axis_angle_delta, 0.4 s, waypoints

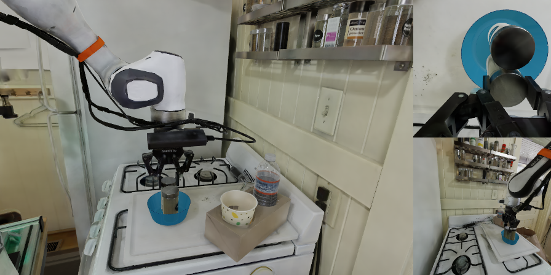R 441 11 160, 0 1 -100, -99 17 0, 44. Camera 254 -556 501, 44 84 -32, 89 -46 5

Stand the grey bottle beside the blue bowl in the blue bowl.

position: -0.1 0.1 0.0; rotation: -0.20 0.98 0.09 0.6; gripper: 6.5
